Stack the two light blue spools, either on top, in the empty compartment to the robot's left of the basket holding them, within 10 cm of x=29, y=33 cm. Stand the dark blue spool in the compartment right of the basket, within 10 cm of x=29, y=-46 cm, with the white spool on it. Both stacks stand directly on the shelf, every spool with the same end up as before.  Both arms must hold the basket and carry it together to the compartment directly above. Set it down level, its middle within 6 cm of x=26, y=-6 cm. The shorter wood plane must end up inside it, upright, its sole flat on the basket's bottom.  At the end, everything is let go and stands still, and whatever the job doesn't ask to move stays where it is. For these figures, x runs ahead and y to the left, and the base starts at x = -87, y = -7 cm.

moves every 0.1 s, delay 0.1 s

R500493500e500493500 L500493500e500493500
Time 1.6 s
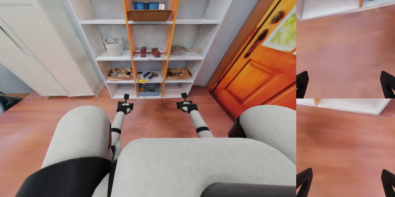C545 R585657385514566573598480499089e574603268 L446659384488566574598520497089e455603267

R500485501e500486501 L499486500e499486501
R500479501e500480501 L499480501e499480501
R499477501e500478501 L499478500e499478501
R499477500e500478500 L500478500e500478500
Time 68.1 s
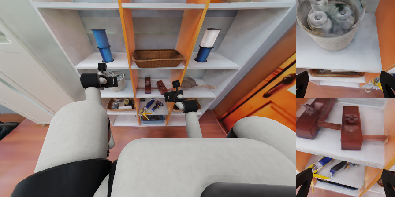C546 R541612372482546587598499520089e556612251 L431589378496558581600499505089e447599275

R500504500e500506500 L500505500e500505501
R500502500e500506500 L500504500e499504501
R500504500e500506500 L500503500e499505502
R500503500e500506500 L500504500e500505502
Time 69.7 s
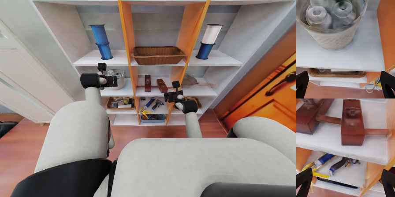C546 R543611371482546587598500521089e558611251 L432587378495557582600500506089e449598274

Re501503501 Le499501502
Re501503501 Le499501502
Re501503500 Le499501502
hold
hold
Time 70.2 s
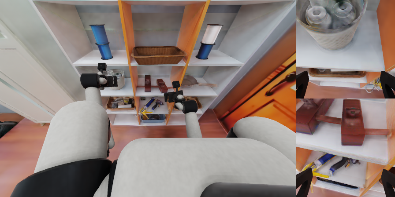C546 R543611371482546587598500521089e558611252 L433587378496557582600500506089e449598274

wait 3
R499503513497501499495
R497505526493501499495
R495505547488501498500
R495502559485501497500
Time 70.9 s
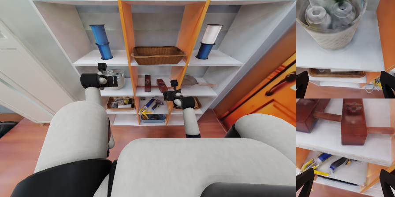C546 R541615380483556581598500520084e557607264 L433587378496557582600500505089e449598274

R494499563485501496500
R492496560487500497500
R493497545490500498500
R495496532493500499500
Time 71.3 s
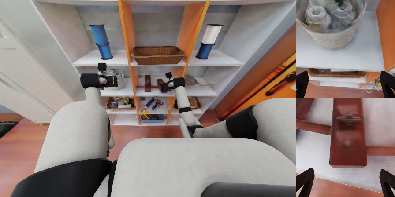C546 R540617402487572568598499519084e553595288 L433587378496557582600500505089e449598274

R496497516497500499500
R499499506
hold
hold
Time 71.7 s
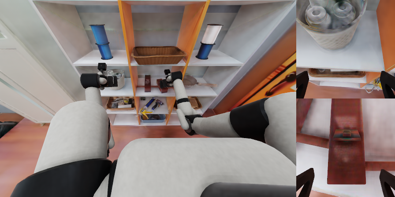C546 R539616406488574566598499519084e551588295 L433587378496557582600500505089e449598274

hold
R498509508
R496517515
R496522518
R497518521
R497511517
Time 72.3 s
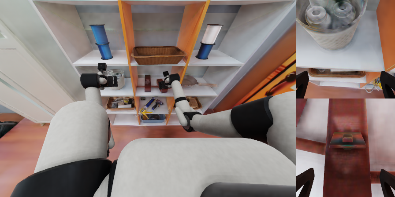C546 R538624411487575565598500519084e550585298 L433587378496557582600500505089e449598274

R497506512
R498503508
R499503505
R500502503500500500460
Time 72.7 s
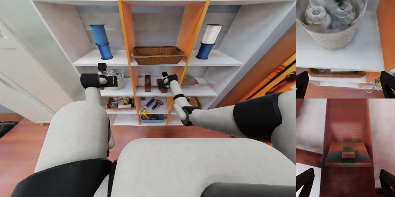C546 R537627415487575565598500520084e548580301 L433587378496557582600500505089e449598274

R501500502500500500460
R501499501500500500470
R501499501500500500479
R501499501500500500479
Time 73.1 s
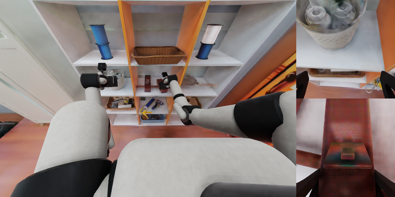C546 R537627415487575565598500520062e548580302 L433587378496557582600500505089e449598274

R500499501500500500479
hold
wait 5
R500492500501500500490
R500484500
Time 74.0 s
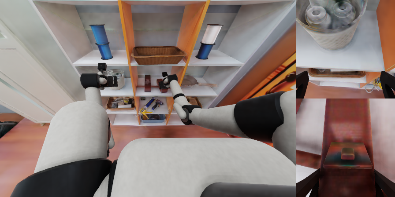C546 R537627415488575565598500519062e548580302 L433587378496557582600500505089e449598274

R499477501504500501490
R497474502505499501490
R496475501504499501490
R495477500503499501490
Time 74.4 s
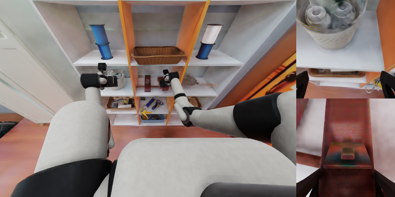C546 R539620415488573567598499518062e549581301 L433587378496557582600500505089e449598274

R488479499503498501490
R481481498504496501490
R475487494504494502490
R472492490503492502490
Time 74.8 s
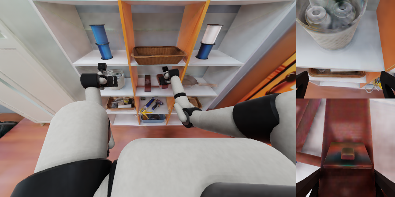C546 R533612414485571569597498522062e550583299 L433587378496557582600500505089e449598274

R482496481502490502490
R491496475502488502490
R502496465503486502490
R505497455502484501490
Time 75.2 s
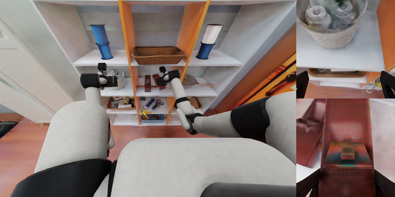C546 R528610404472568568592500538062e558589292 L433587378496557582600500506089e449598274

R505497443502479502490
R506497437503476502490
R507496433503475501490
R506498432503475501490
